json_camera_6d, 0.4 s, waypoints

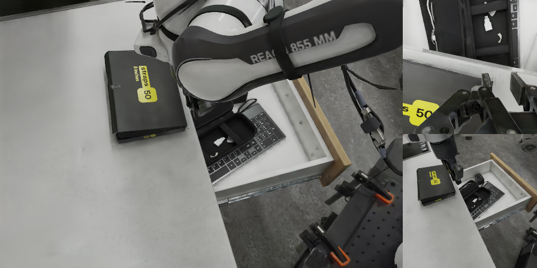R -14 -58 663, 3 49 87, 48 76 -44, 26. Camera 632, 0 -49 -87
{"arm": {"position": [-0.014, -0.058, 0.663], "rotation": [0.876, -0.434, 0.209, 0.481, 0.759, -0.440], "gripper": 0.026}}

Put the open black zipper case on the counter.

{"arm": {"position": [0.067, -0.012, 0.695], "rotation": [0.841, -0.478, 0.253, 0.541, 0.745, -0.389], "gripper": 0.034}}
